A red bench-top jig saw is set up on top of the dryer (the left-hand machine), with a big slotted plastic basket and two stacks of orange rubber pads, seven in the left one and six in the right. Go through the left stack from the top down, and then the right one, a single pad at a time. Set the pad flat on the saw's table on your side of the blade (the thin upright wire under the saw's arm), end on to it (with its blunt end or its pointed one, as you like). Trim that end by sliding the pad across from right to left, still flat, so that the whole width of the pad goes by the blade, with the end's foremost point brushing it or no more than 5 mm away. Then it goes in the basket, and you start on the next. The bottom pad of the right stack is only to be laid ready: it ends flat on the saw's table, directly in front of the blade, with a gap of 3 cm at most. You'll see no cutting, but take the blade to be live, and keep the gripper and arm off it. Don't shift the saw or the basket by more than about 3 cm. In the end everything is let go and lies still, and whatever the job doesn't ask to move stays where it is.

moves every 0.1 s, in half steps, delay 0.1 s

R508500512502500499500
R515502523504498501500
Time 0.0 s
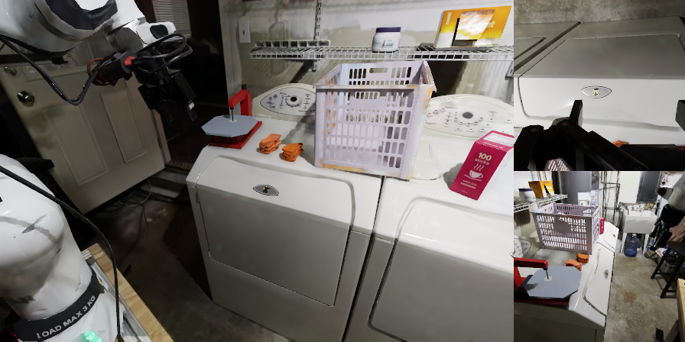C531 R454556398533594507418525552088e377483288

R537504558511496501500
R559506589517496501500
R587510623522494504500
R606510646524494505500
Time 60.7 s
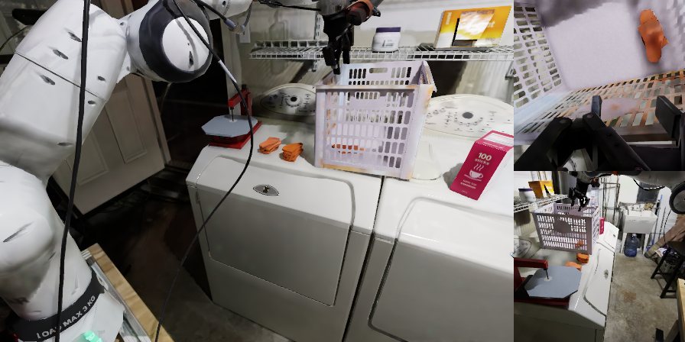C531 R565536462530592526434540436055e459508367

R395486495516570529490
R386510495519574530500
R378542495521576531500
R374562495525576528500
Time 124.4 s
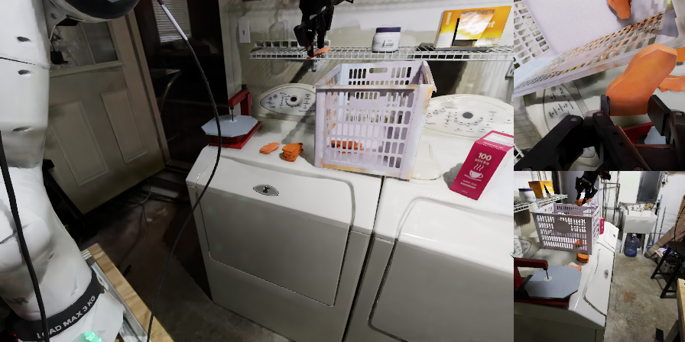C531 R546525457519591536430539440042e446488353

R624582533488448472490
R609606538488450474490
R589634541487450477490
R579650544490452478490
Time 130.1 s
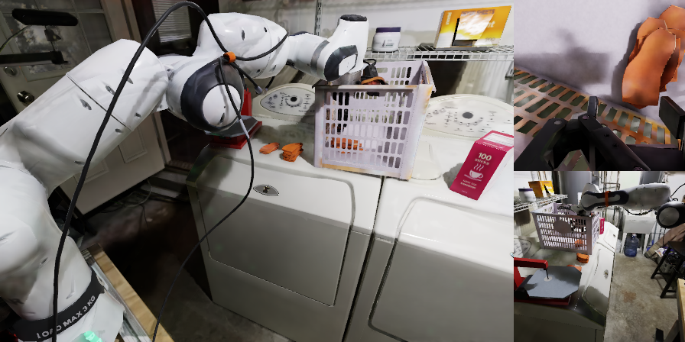C531 R571584464512594531482533407063e470526367

R499340496507528490500
R491336484507534494500
R482340474506536500500
R465354466504540507500
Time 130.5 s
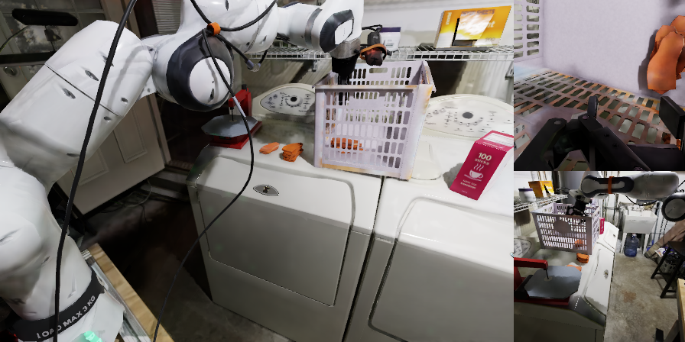C531 R572561466522591535473540413063e466518366

R455364461503542512500
R441382463501546518500
R430398466500548523500
R416426474501550527500
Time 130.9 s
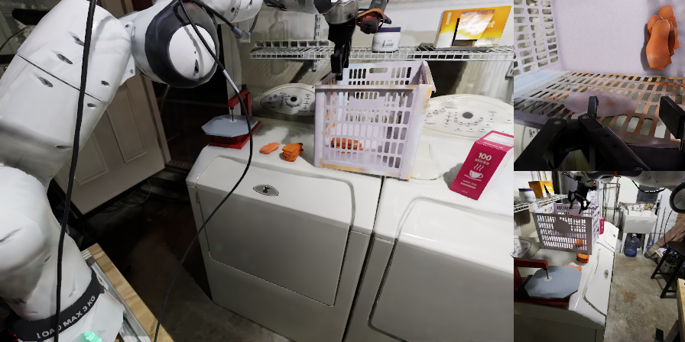C531 R566540463523591534453541422063e461509364

R408448483504552528500
R395482490505556532500
R384506494508558535500
R374538496510560537500
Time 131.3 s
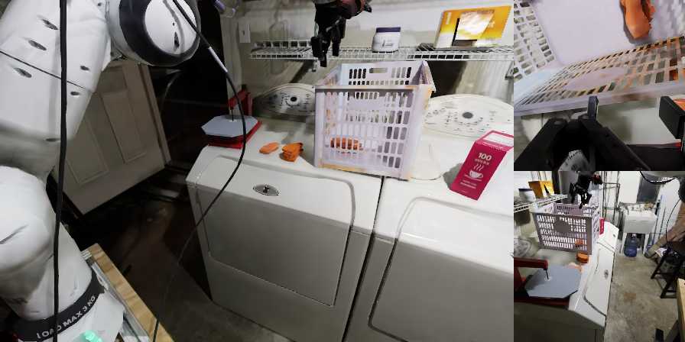C531 R554533463519593532430536438063e455500362

R371558500514562535500
R371584501518564534500
R370604502520566532500
R373624501521566529500
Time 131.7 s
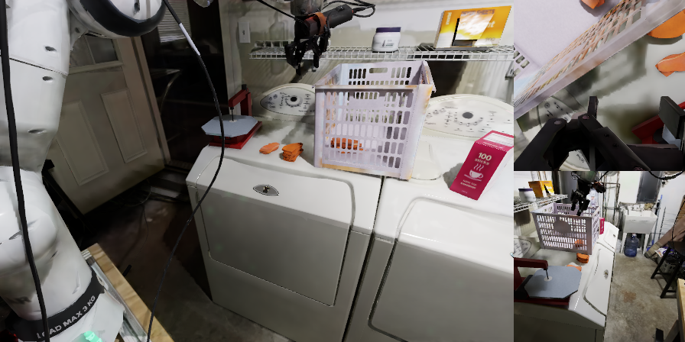C531 R537542467512593534409524465063e446491358

R377638500522564527500
R386646501524562524500
R394650501524560520500
R407646502523556516500
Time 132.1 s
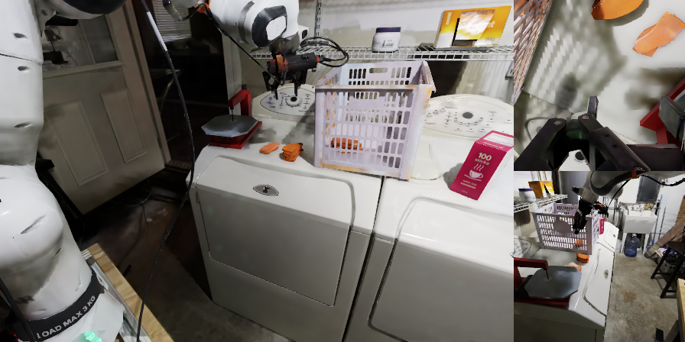C531 R522564470511591540401512498063e438485355

R416642505521552515500
R429628508520544511500
R444618514517536510500
R462600519514526504500
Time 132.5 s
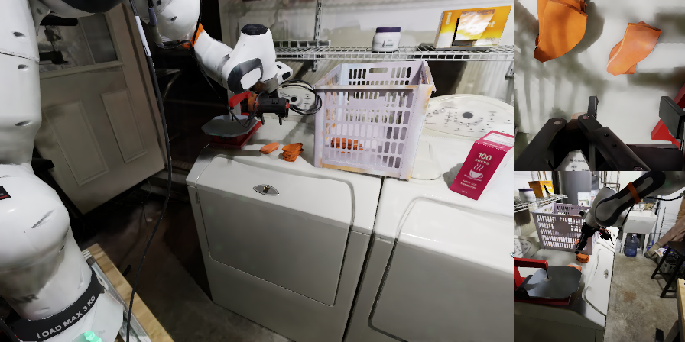C531 R510587470515588546403503524063e435485357

R477588521511518503500
R490562522508510500500e528528525
R496544522506506500500
R501520518
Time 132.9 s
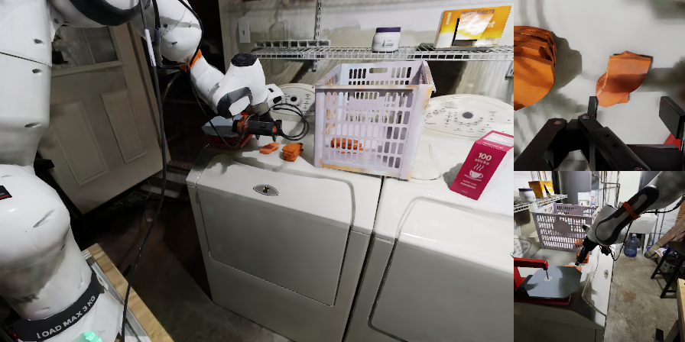C531 R506601471517586547406500534063e437488362

R502504516
R503494518
R499492519
R499492519
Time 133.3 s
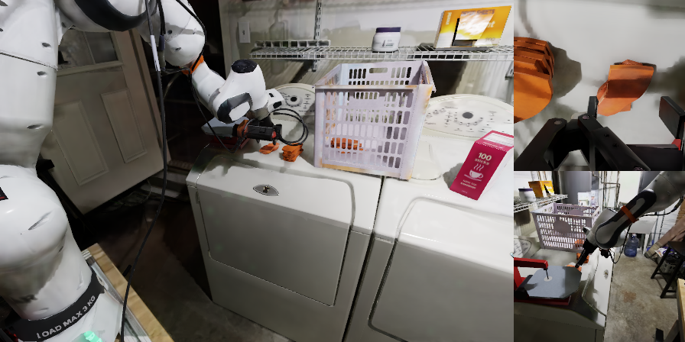C531 R506603470518586548406500535063e439489362

R499492519
R501494516
R503496512
R505498509
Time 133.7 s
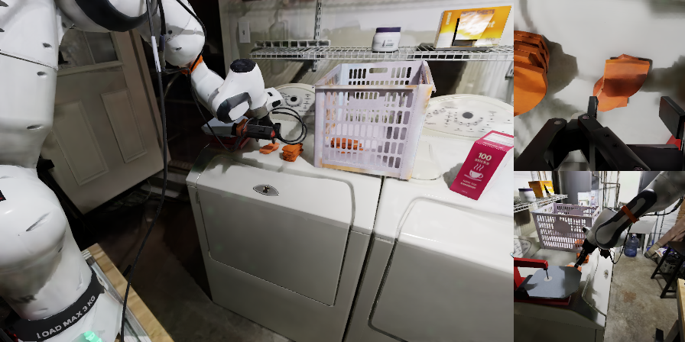C531 R506602472518586549406500535063e439489362

R504502507
R504504505
R501504502
hold
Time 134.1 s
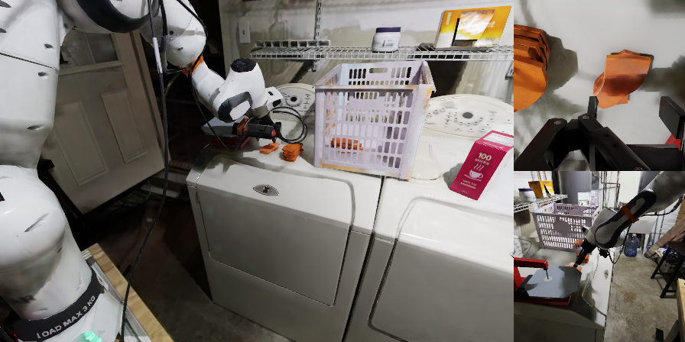C531 R506602473518585549406500535063e439490362

hold
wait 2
R500514500
R500528500
R500542500
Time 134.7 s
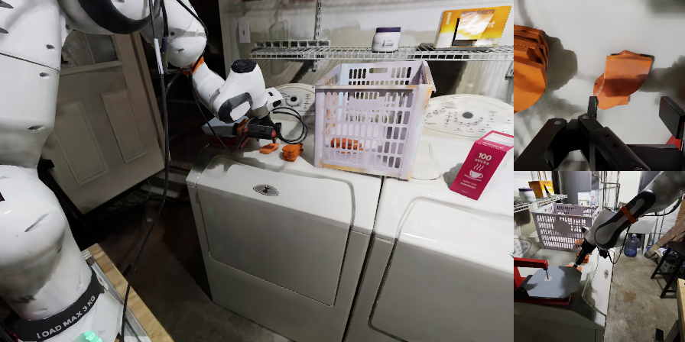C531 R506603473518585549406500535063e440490363

R501552498
R502540499
R502524499
R502508501
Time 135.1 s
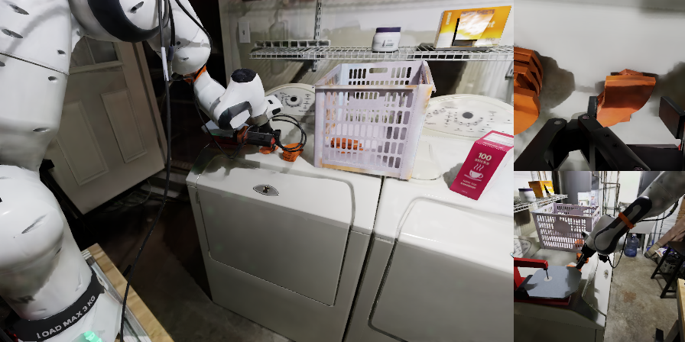C531 R506609473518586549407499536063e442493365

hold
hold
hold
hold
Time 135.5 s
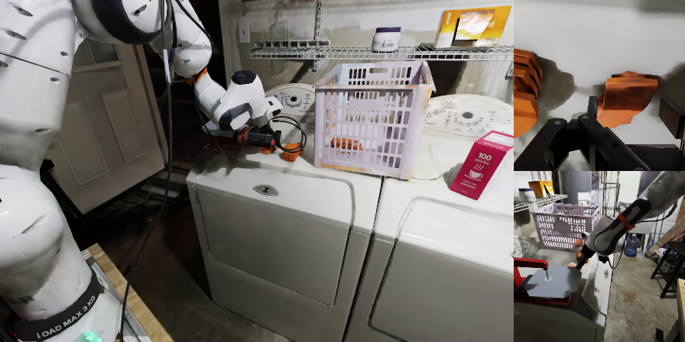C531 R506610473518585549407500536063e442493365

hold
hold
hold
hold
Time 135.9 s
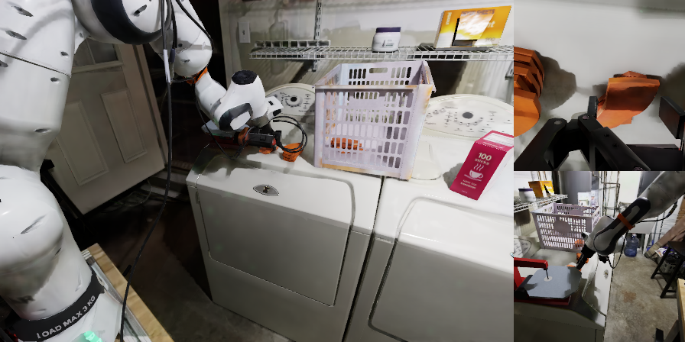C531 R507610473518585549406500535063e442493365

hold
hold
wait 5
R499500498500500500494
R499500498500500500494
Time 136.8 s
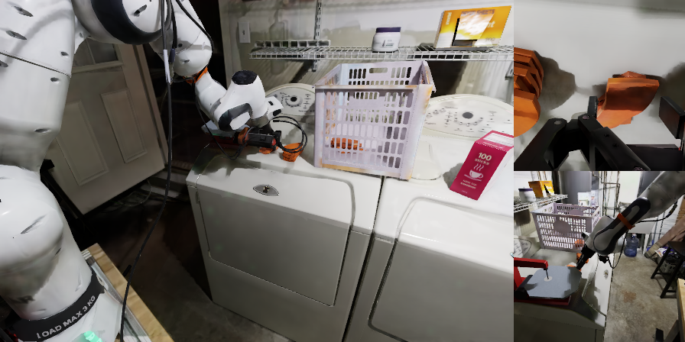C531 R506610473518585549406500535062e442493365

R499500498500500500495
hold
hold
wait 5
R499500498500500500460
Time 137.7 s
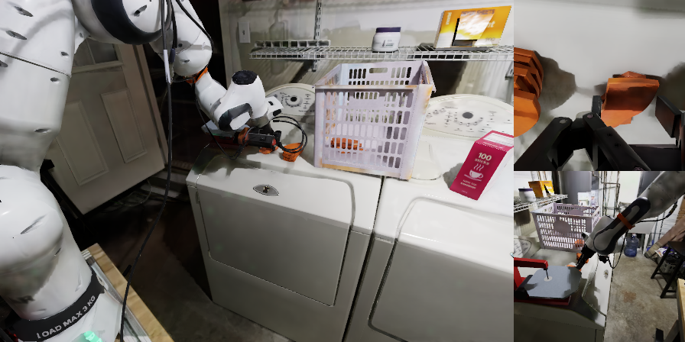C531 R506610473518585549406500535056e442493365

R499500498500500500460
R498500499500500500460
R498500499500500500460
R498500499500500500460
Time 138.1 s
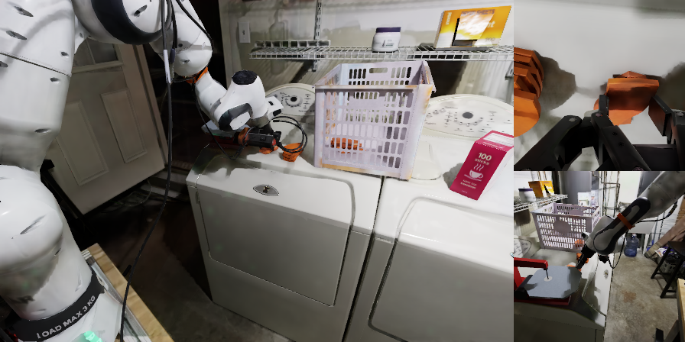C531 R506610473518585549406500535044e443493365

R499500498500500500460
R499500498500500500460
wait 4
R499488498
R499476498
R499438498
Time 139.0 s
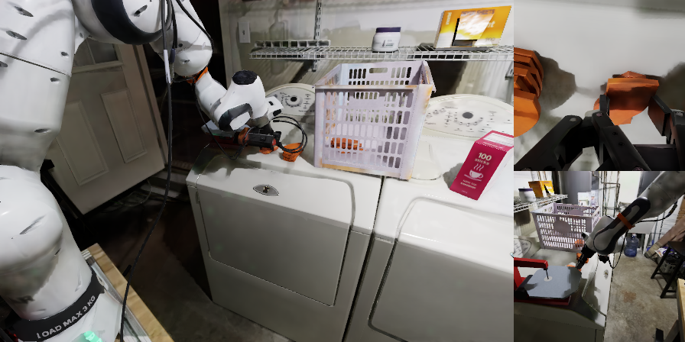C531 R506610473518585549406500534043e442493365

R498404499
R491364498
R485338498496498501490
R443362518495492504490
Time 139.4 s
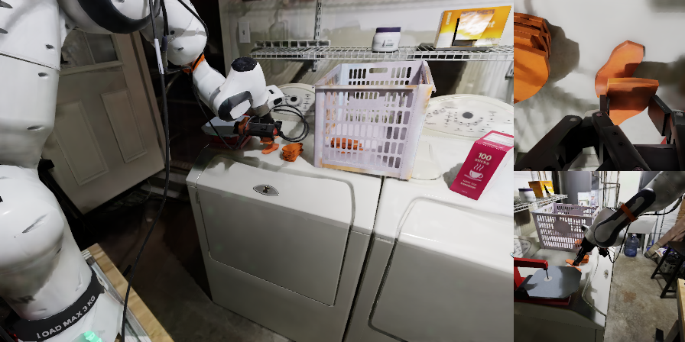C531 R507598474518584551406500533043e439489361

R403398540495486504490
R370450562494480502490
R354488573494478502490
R369524567494480502490
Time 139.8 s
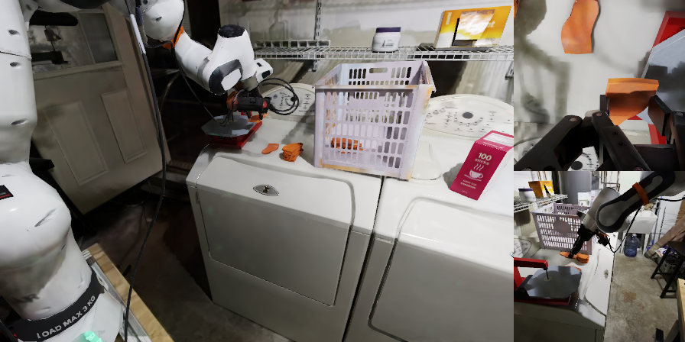C531 R493581481513584552403500524043e431483357

R391544556494484502490
R438552538496492499490
R476554526
R501540518
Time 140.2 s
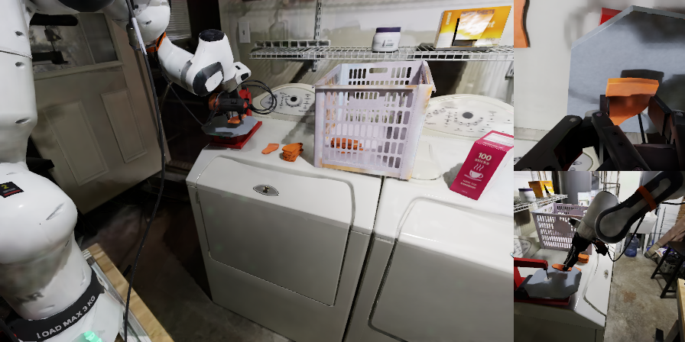C531 R475585488507585552401499514043e428483359

R510524514
R510510514
R508502514
R508500514
